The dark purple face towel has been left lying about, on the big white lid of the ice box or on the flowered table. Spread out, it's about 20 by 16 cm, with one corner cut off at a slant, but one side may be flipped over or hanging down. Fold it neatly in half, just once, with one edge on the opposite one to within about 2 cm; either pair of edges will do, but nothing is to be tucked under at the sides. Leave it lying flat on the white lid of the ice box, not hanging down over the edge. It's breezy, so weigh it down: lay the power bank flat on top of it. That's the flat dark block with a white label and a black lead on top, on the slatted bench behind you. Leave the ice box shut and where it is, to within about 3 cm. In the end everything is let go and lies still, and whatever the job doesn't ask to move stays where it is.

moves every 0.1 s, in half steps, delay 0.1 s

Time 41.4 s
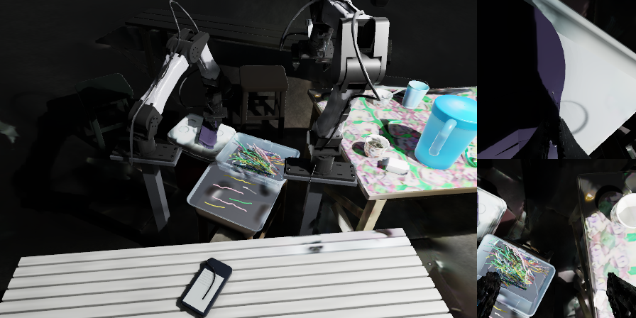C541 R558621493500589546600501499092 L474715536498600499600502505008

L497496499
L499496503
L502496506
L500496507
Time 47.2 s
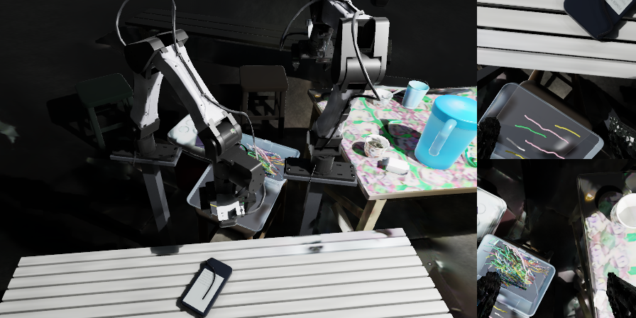C541 R558621493500589546600501499092 L492671381505600497401505489091

L444552374513576508500
L444554388516568509500
L448554419516554509500
L453554438517546508500
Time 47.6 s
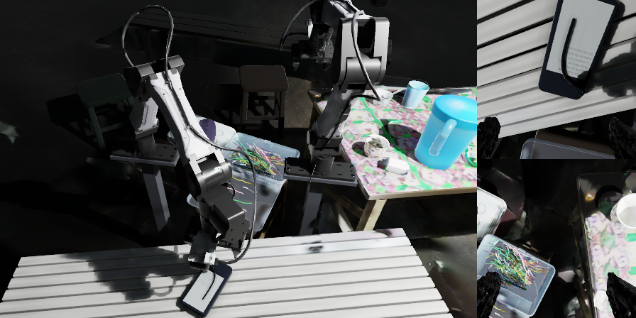C541 R558621493500589546600501499092 L486674354505600495404507527091

L458550463518536509500
L466548477518528509500
L472546502517518508500
L478544517517512508500
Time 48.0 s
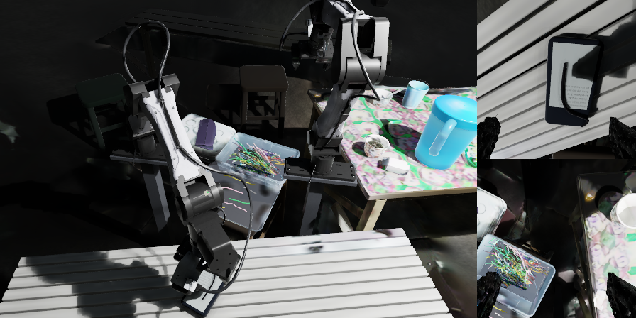C541 R558621493500589546600501499092 L482676343505600494410507543091

L481544525517508508500
L483542526516506509500
L484542523516506509500
L484542523516506509500
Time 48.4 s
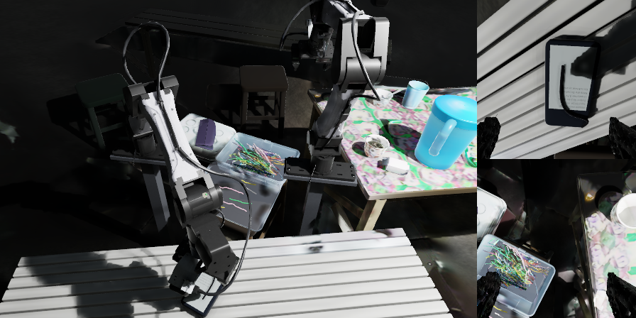C541 R558621493500589546600501499092 L482676343504600496411506545091

L485538520514504507500
L490522514508502504500
L495504503
L499498498
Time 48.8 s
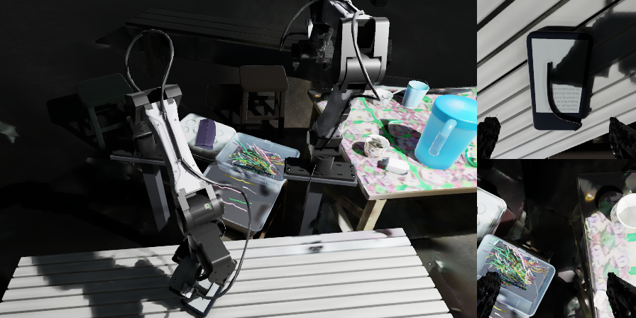C541 R558621493500589546600501499092 L480682346501600502412500547091

hold
L500520507
L502542513
L502570518
L506590516
L509590506
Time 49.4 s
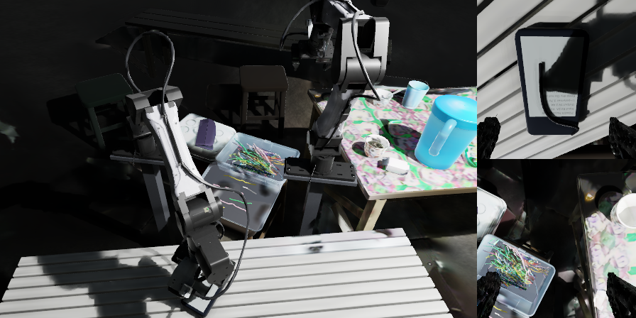C541 R558621493500589546600501499092 L479686348500600503412498548091

L510580501
L513558494492500496500
L513546494492500496500
L512532497495498496500
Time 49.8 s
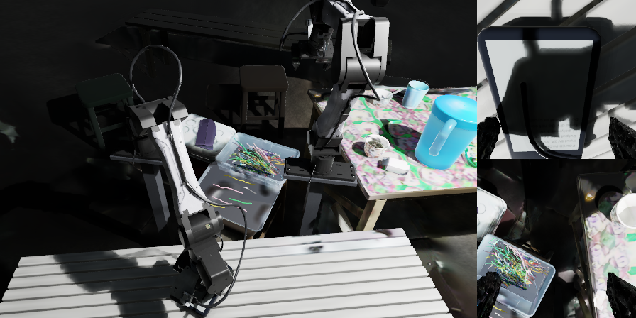C541 R558621493500589546600501499092 L478697348499600504413497549091

L510524501
L508518502
L508514502
L508514502
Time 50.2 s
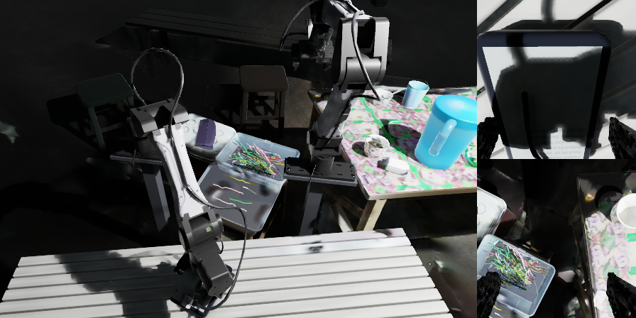C541 R558621493500589546600501499092 L478699348500600503413498549091

L508512504
L506510506
L504506507
L505502504
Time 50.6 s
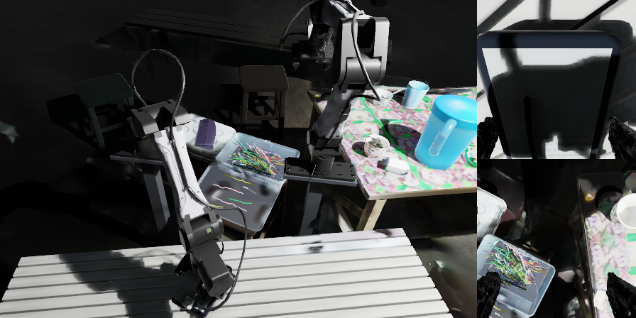C541 R558621493500589546600501499092 L479700348500600502413499549091

hold
hold
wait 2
L500498500500500500493
L498498501500500500493
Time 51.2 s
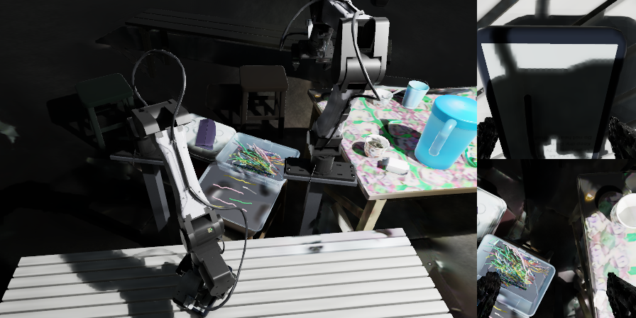C541 R558621493500589546600501499092 L479700348500600502412499548090

L498500501500500500486
L500500500500500500486
L499498498500500500486
L498498501500500500486
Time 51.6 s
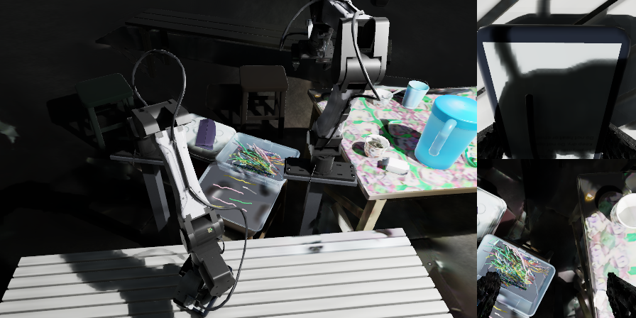C541 R558621493500589546600501499092 L480701348501600502412500548074

L498498501500500500493
L498498501500500500493
L498480501500500500493
L498462501
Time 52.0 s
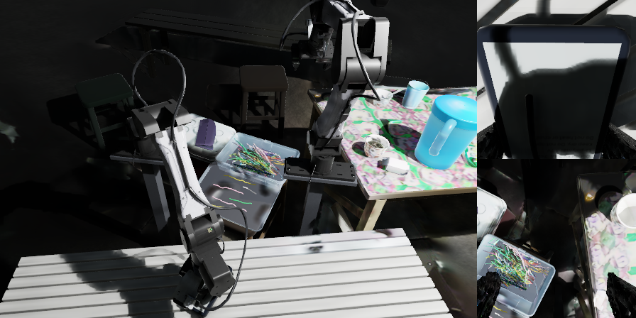C541 R558621493500589546600501499092 L480701348501600502412500548074

L498438501
L498414501
L498398501
L503384493
L506398484493500497490
L509414482492500496490
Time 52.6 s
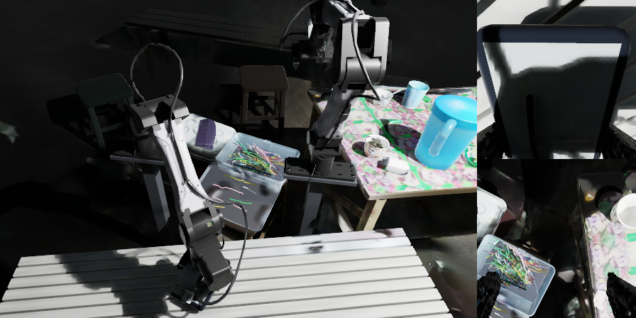C541 R558621493500589546600501499092 L478695351499600506412496548074

L508430480492500496490
L512436478489500495490
L512436475489500495490
L513436472489500495490
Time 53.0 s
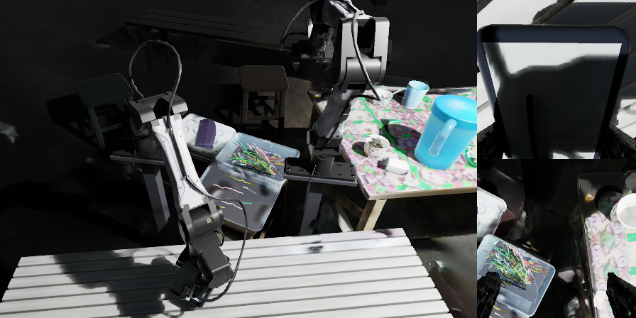C541 R558621493500589546600501499092 L478693351498600507413495548074

L513440472489500495490
L512452475489500495490
L505472487493500497490
L498494497
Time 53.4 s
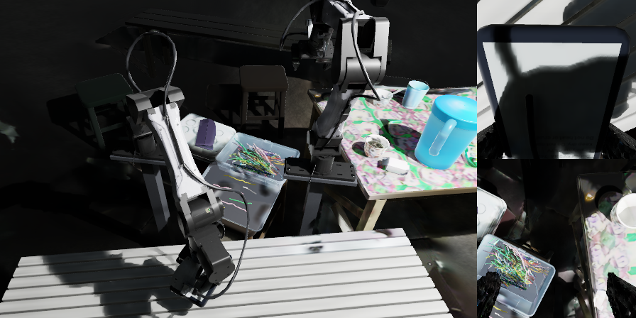C541 R558621493500589546600501499092 L480686348501600502412500548074

L495508503
L497510502
L497510499
L497508499
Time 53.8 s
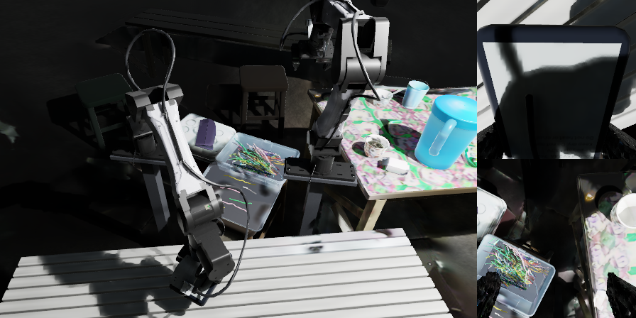C541 R558621493500589546600501499092 L480684348501600502412500548074

L497508499
L500508500
L500508500
L500508500
L499508498
L505502521500492500490
L512496543500484500490
L526486581500470500490
L539466609497458499490
L553444628492444496490
L557436635489434491490
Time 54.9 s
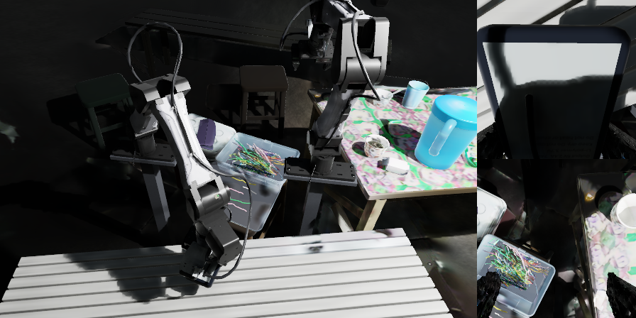C541 R558621493500589546600501499092 L482685363497600507406495534074

L548444643492428491490
L539458647493424493490
L528470645496422493490
L521476642497422495490
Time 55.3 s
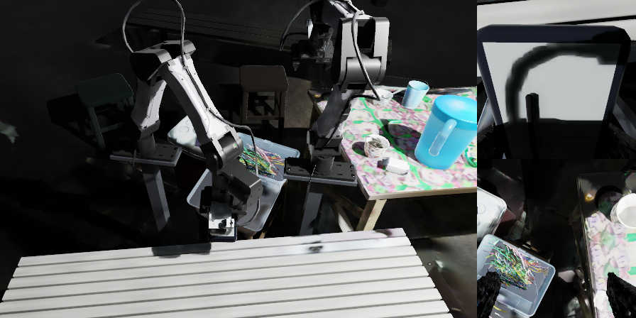C541 R558621493500589546600501499092 L489677389498600504400498495074

L517480633497422495490
L517484626497422492490
L516490620497420492490
L513492616498420494490
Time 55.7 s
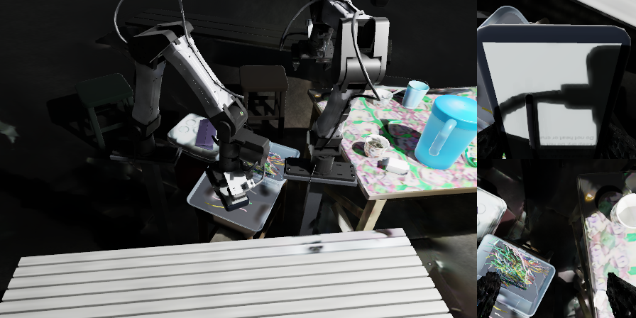C541 R558621493500589546600501499092 L492674412497600503411499454074

L514496614498420494490
L514496611498420494490
L510498609498422494490
L510498609499422496490
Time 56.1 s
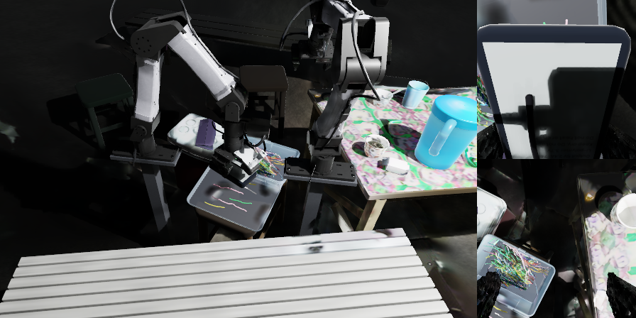C541 R558621493500589546600501499092 L494674432496600502439500420074

L506500609499422496490
L503500609501420494490
L502502610501420494490
L501504613501420494490
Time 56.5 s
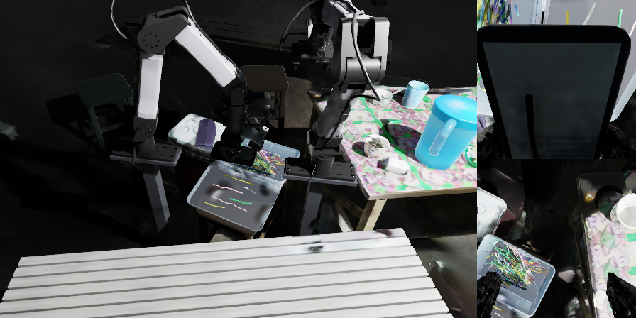C541 R558621493500589546600501499092 L494674450496600501478500402074

L500506618501420494490
L499510621502420496490
L492518621501420497490
L485522621502422499490
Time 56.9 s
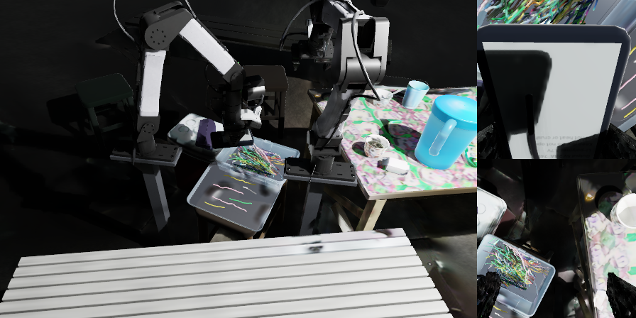C541 R558621493500589546600501499092 L492674470497600501522501402074

L476526625502420499490
L471528628502420499490
L461534632502420499490
L454538632503420498490
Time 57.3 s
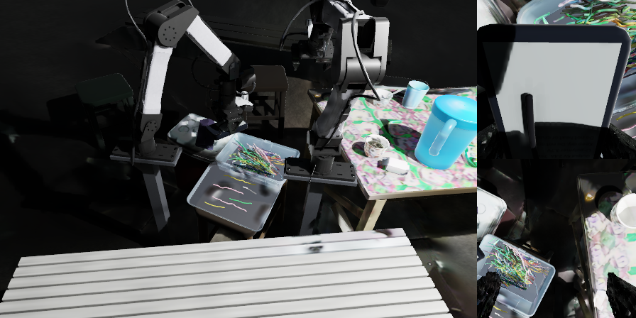C541 R558621493500589546600501499092 L487677490496600499561502421074

L442544633503422498490
L437546632503422498490
L428552633505422497490
L422554632508422494490
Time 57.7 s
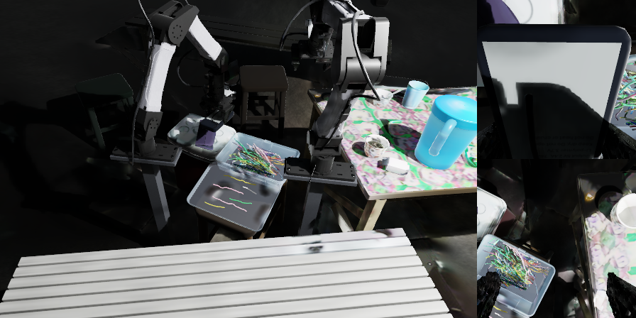C541 R558621493500589546600501499092 L476682511497600498589502454074

L424562616513432494490
L429566603516440492490
L454578572516458494490
L477586552514474495490
